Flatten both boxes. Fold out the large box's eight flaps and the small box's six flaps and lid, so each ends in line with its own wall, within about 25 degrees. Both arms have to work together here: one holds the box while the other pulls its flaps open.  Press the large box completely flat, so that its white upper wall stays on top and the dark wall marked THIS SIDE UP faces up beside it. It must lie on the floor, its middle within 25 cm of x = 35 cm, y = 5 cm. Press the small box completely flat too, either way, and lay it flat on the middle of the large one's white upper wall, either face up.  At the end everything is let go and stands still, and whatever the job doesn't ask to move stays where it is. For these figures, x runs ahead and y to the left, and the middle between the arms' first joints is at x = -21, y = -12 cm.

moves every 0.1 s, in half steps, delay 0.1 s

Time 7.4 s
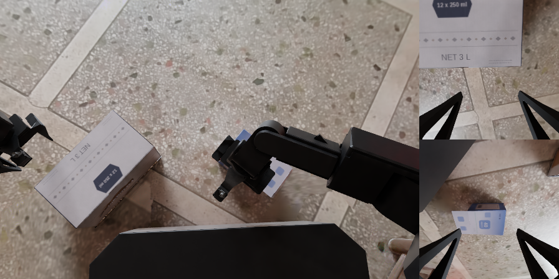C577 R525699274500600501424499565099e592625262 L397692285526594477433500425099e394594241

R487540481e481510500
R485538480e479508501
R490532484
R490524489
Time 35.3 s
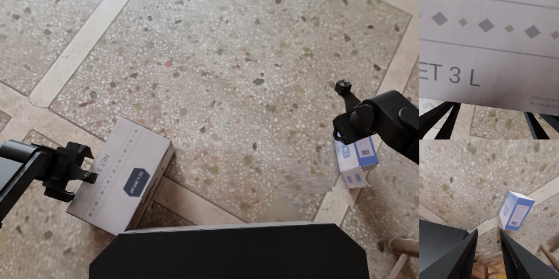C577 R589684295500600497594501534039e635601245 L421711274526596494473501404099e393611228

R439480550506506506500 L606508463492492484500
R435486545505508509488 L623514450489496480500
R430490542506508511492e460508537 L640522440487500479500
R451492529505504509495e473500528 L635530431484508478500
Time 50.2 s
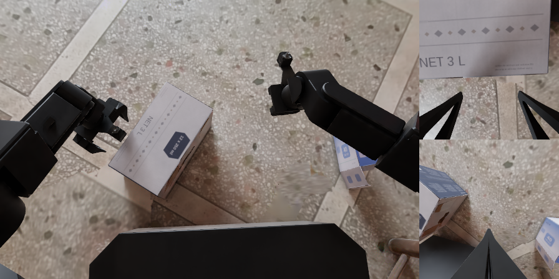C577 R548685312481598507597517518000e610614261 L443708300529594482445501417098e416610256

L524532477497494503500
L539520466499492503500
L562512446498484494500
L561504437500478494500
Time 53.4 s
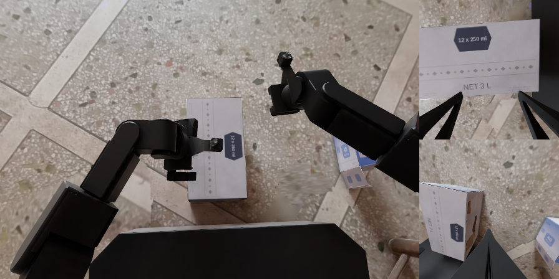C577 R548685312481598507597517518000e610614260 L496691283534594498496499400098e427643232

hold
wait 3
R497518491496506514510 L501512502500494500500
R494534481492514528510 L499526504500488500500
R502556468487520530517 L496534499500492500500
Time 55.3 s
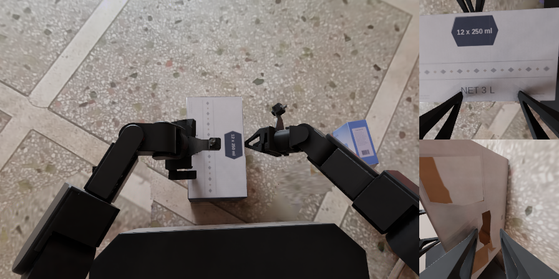C577 R534714294430571505571571496039e608638240 L496698286535594502500502400098e428643232

R476504504 L508516487
R475502502 L506516487
R477500499 L508516487
R485502494 L508516487
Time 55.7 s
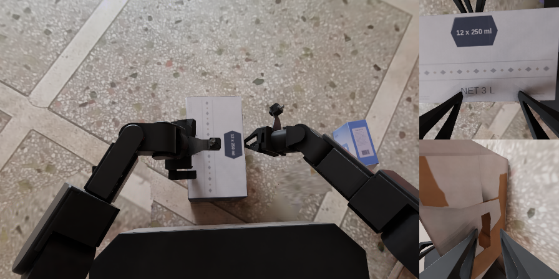C577 R533715295430571505571570495039e606639240 L496698286535594502500502400099e428643232

R491506492 L506516487
R497508492 L508516487
R497508492 L508516487
R503512491 L508516487
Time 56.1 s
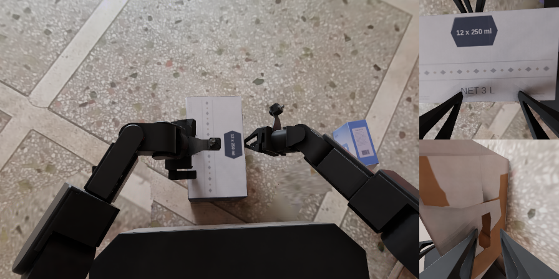C577 R533715295429570506570571496039e606639240 L496698286535594502500502400099e428643232

R509514489 L508516487
R513518487 L508516487
R516518486 L508516487
R513514489 L508516487
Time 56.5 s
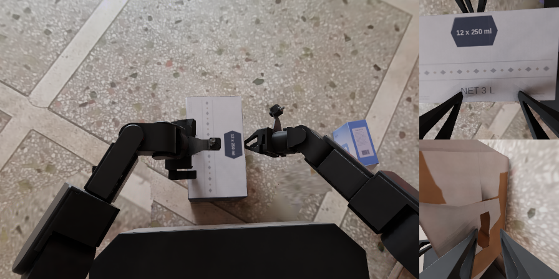C577 R534716294429570505570572497039e606639239 L496698286535594502500502400099e428643232

R508512491 L506516487
R509508495 L506516487
R509508495 L506516487
R509508495 L506516487
R509508495 L506516487
R507508496 L508516487
R507506496 L506516487
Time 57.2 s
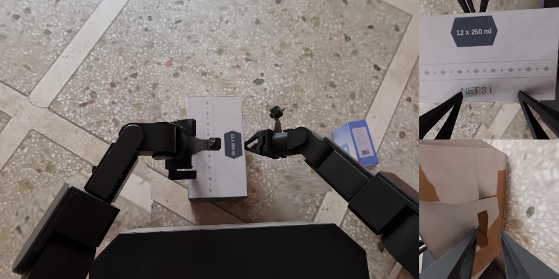C577 R534717293429570505570571497039e606639239 L496698286535594502500502400099e428643232

R506504498 L506516487
L506516487
L506516487
L508516487
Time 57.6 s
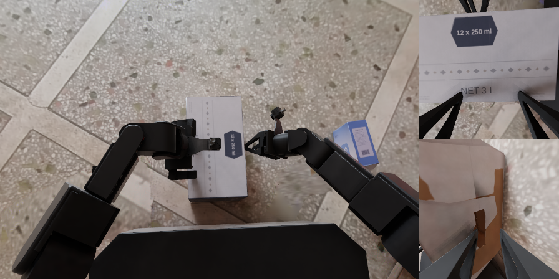C577 R535718293429570505570571496039e607639239 L496698286535594502500502400099e428643232

L506516487
L508516487
R492506482500488500500 L506516487
R486514465500474500500 L506516487
R480524473497482499500 L506516487
R475526496 L506516487
R456522502 L506516487
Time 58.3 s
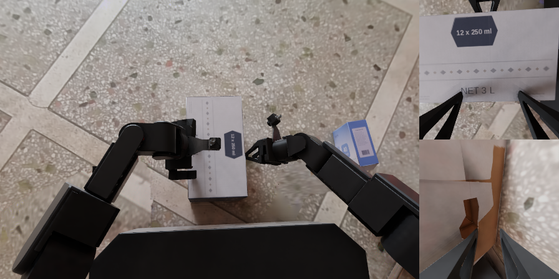C577 R536722287430572497572570503039e606640239 L496698286535594502500502400099e428643232

R448520503 L506516487
R468514504 L506516487
R500500500500500500500 L506516487
R500500500500500500500 L506516487
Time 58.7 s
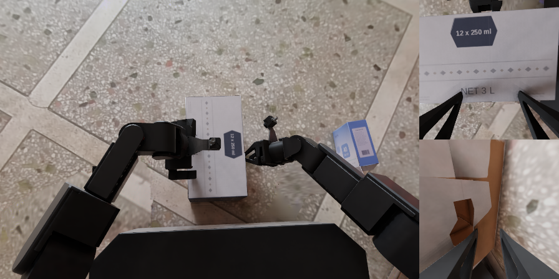C577 R534728286432573496573568501039e603641240 L496698286535594502500502400099e428643232

R503484508506498504500 L508516487
R497494505 L508516487
R491492505 L508516487
R491492505 L508516487
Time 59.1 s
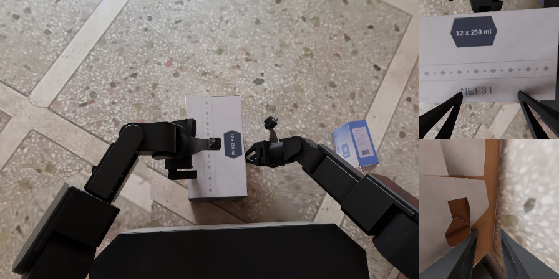C577 R535726286431572497572569504039e603641240 L496698286535594502500502400099e428643232

R497486511500498513492 L508516487
R504478518501498521492 L508516487
R510480524498502524504 L508516487
R505474528497504528509 L508516487
R489472531498504530506 L508516487
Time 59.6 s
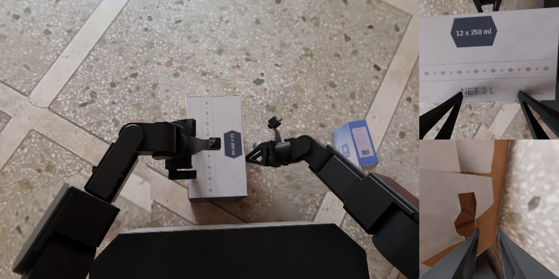C577 R537722286419559493559581505038e601641240 L496698286535594502500502400099e428643232

R477468531499504534500 L508516487
R473486526500504519500 L508516487
R475504521 L506516487
R482498515 L508516487
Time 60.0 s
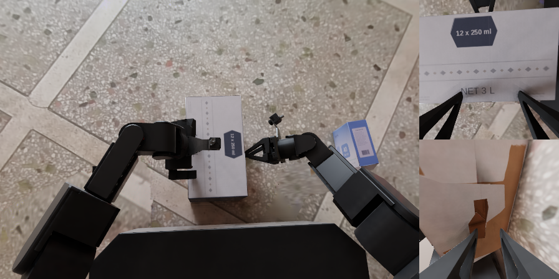C577 R533720288412547493547588503039e595643242 L496698286535594502500502400099e428643232

R480494515 L508516487
R476494516 L508516487
R473494515 L508516487
R471494514 L506516487
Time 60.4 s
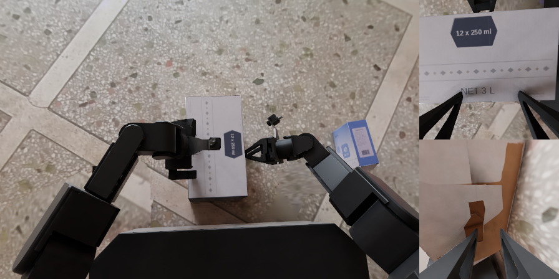C577 R532721288412547494547588503039e593643243 L496698286535594502500502400099e428643232

R473494515 L506516487
R475494515 L506516487
R480490515 L506516487
R484488516 L506516487
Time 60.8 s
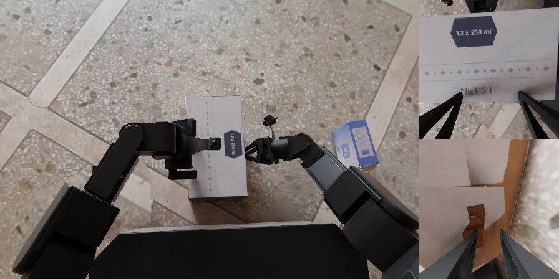C577 R530722288412547494547588502039e590643244 L496698286535594502500502400099e428643232

R488488515 L506516487
R486488515 L506516487
R486488515 L506516487
R487490513 L506516487
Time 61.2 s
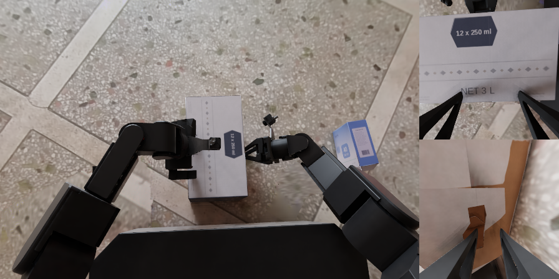C577 R530722289412547494547588503039e590643244 L496698286535594502500502400099e428643232

R491494505 L506516487
R491494503 L506516485
R492494503 L506516485
R496498501 L506516485
R496498501 L506516485
R497498503 L506516485
R496498501 L506516485
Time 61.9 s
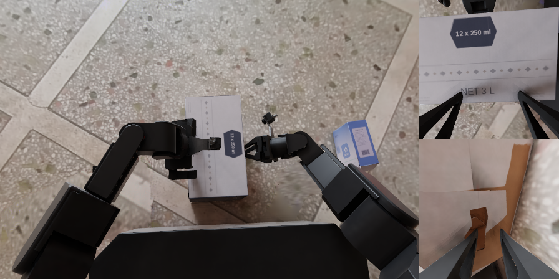C577 R529722290412547495547588503039e589643245 L496698286535594502500502400099e428643232

L506516485
L506516485
L506516485
R494506500501500485500 L506516485
R489514499502498470500 L506516485
R492506490506492473500 L506516485
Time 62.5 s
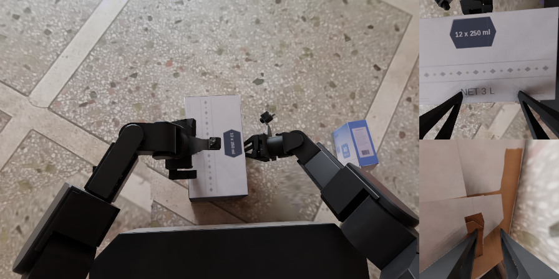C577 R528724292418557496557582502039e590642245 L496698286535594502500502400099e428643232

R497508486504492473500 L506516485
R510510486501496478500 L508516485
R521506489503496484500 L506516485
R530502490502496487500 L508516487
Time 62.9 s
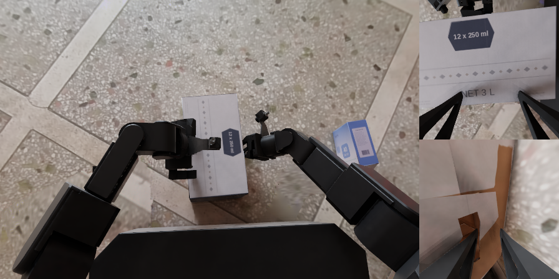C577 R528726291428569496569573504039e595641245 L496698286535594502500502400099e428643232

R537502492501498489500 L506516485
R540502495501500489500 L506516485
R542504494500500487500 L506516485
R540504495500500487500 L506516485
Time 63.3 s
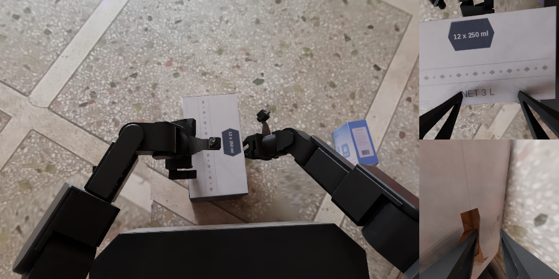C577 R530725291432573495573568506039e598640244 L496698286535594502500502400099e428643232

R541504497500500487500 L506516485
R543504496500500487500 L506516485
R546502497500502487500 L508516485
R543504496501502489500 L506516485
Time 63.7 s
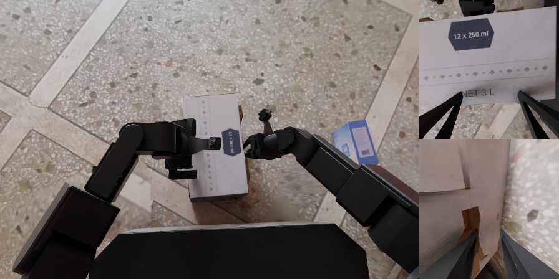C577 R532724291436576495576565506039e600639244 L496698286535594502500502400099e428643232

R537506496501500491500 L506516485
R530508496500500494500 L506516485
R528510495 L506516485
R530510496498502494500 L506516485
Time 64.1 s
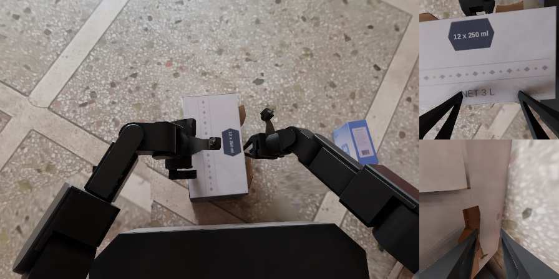C577 R534723291437578496577563507039e602638244 L496698286535594502500502400099e428643232

R530510496498502494500 L506516485
R526508496 L506516485
R520508496 L506516485
R509506495 L506516485
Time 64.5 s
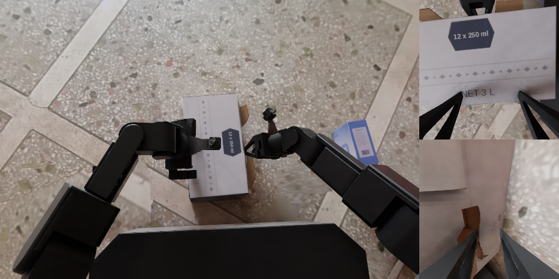C577 R536723291438578496578562508040e603638244 L496698286535594502500502400099e428643232

R507506496 L506516485
R507506496 L506516485
R505506496 L506516485
R506504498 L506516485
R506504498 L506516485
R504504499 L506516485
R504504499 L506516485
R504504499 L506516485
R504504499 L506516485
R504502499 L506516485
L506516485
L506516485
L506516485
L506516485
L506516485
R509482503501498502500 L506516485
R516462509499496504500 L506516485
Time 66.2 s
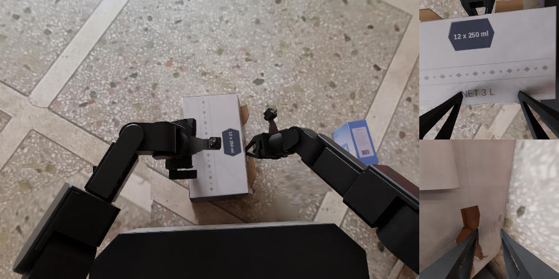C577 R537723291439579495578562507041e604637244 L496698286535594502500502400099e428643232

R510440518501496515500 L506516485
R488428527501496523500 L506516485
R463436527504496524500 L504516486
R441440530506498523500 L504516486
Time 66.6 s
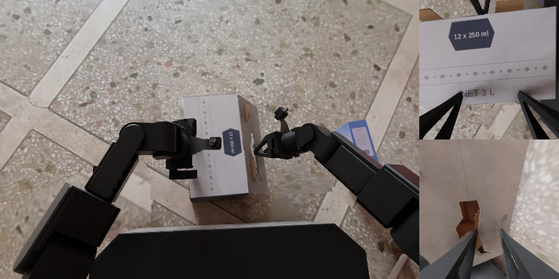C577 R543719290436576491576565506041e608635243 L496698286535594502500502400099e428643232

R431456521506498517500 L504516486
R425466515506496513500 L504516486
R425466510506494513500 L504516486
R438466510506494513500 L504516486
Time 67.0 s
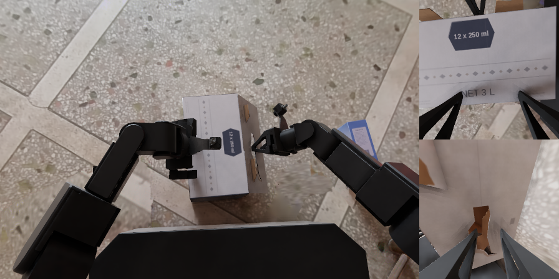C577 R540717292433574492574567504040e608635243 L496698286535594502500502400099e428643232

R468430519506496513492 L506516485
R489396525506496513492 L506516485
R486380545511498501485 L504516486
R481390563513504481485 L504516486
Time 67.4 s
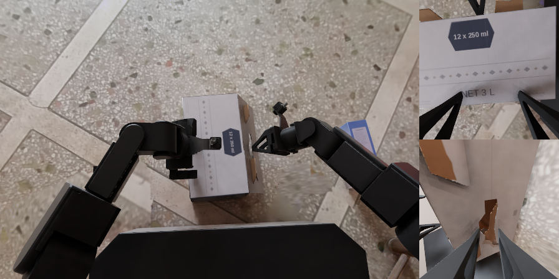C577 R542710292434575491575566502029e611633244 L496698286535594502500502400099e428643232

R444398561514502478485 L504516486
R422408551512498479490 L504516486
R420432544512490479491 L504516486
R418442546515484482494 L504516486
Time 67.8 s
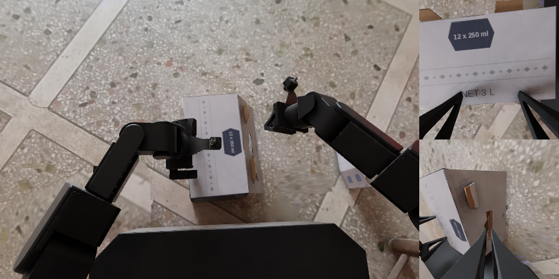C577 R543697305458591500591542499002e611624252 L496698286535594502500502400099e428643232

R434458529511486494500 L504516486
R443470525509482495500 L504516486
R455482528509480490500 L504516486
R448480534512480492500 L504516486
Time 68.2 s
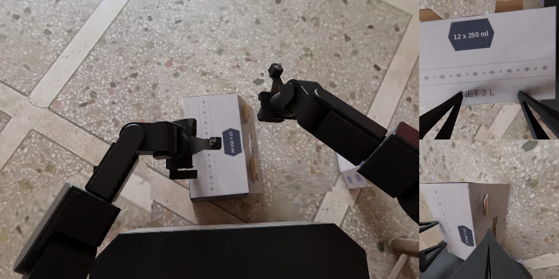C577 R539695311469595502595531509000e605621259 L496698286535594502500502400099e428643232

R450474527510486499500 L504516486
R456480519506488498500 L504516486
R463486515505486496500 L504516486
R454480520508486497500 L504516486
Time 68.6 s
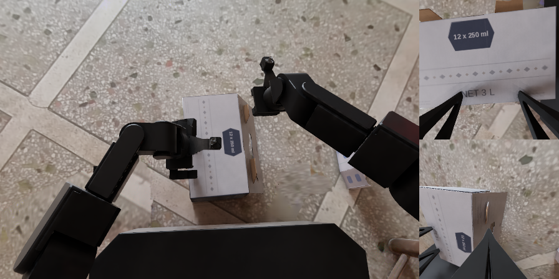C577 R537695314475597504596525515000e600619263 L496698286535594502500502400099e428643232

R452476520508486499500 L504516486
R453478518506486500500 L504516486
R457482517506488500500 L503516484
R456482515504490501500 L504516486
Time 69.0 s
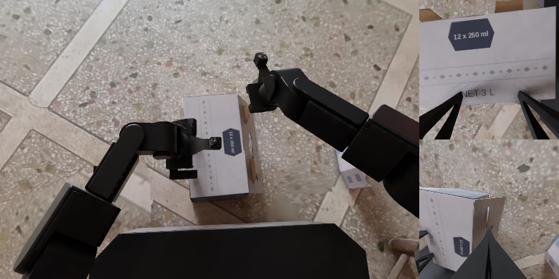C577 R536695317480598505596519521000e597617266 L496698286535594502500502400099e428643232

R456480508503490503500 L504516486
R458478506504492505500 L503516484
R461478503503494508500 L503516484
R459478503503494508500 L504516486
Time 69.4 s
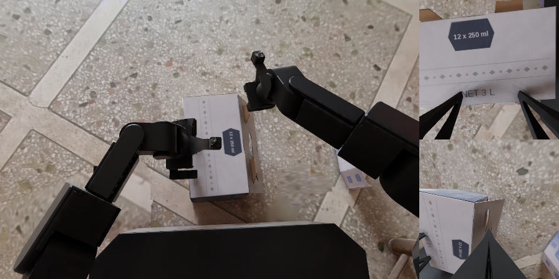C577 R536695319482598506596516523000e595616267 L496698286535594502500502400099e428643232

R461478503503494508500 L503516484
R458478501503492508500 L503516484
R465482503502494506500 L503516484
R479488501 L503516484
R489494499 L503516484
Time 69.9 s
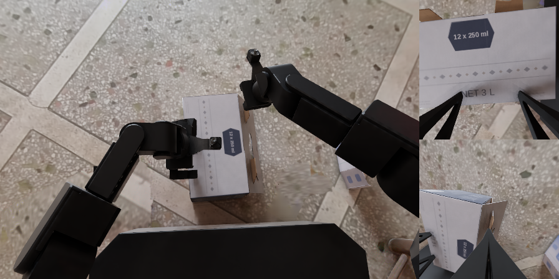C577 R532693319480598506595517525000e594616267 L496698286535594502500502400099e428643232

R497498499 L503516484
L503516484
L503516484
L501516485
L504514486
L503516484
R494520496 L503516484
R490542491 L501516485
R485554488493504511500 L501516485
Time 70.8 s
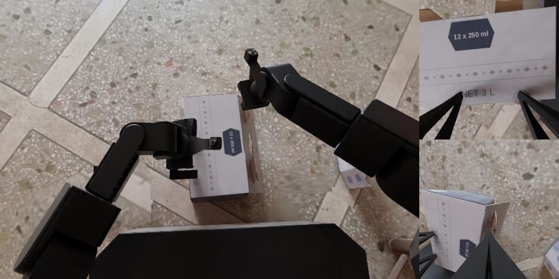C577 R530693320478597508594519527000e592617267 L496698286535594502500502400099e428643232

R490562484485510520500 L501516485
R505564490484516520500 L501516485
R509558497485516520500 L501516485
R533560491496506495500 L503516482
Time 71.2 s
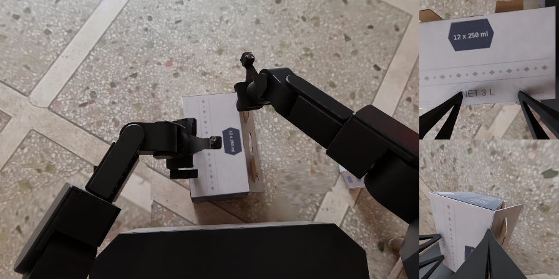C577 R525698320463593503591535523000e590620266 L496698286535594502501502400099e428643232

R562566483502498470500 L501516483
R586576480504494463500 L501516483
R608590476501498466500 L501516483
R608590470495506472500 L501514483
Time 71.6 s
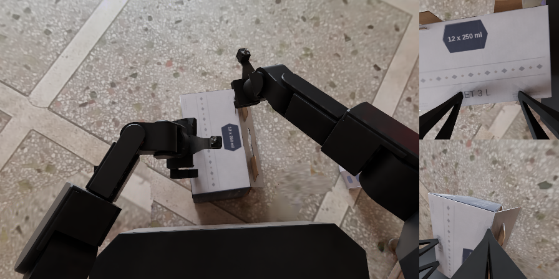C577 R525698324468594510590527533000e588619267 L497698286535594502501502400098e428643232

R628606466492510477500 L501514483
R628606466492510477500 L501514483
R625604456485514475500 L499512485
R500500500500500500500 L499512485
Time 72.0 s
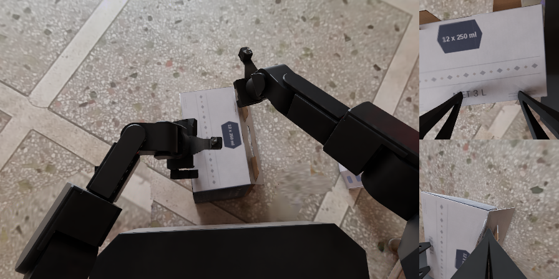C577 R527700324469594512590525535000e588619267 L497698286535594502501501400098e429644232

R500500500500500500500 L499512485
R469470515507492508500 L500512487
R486488509 L500512487
R501504497 L500512487
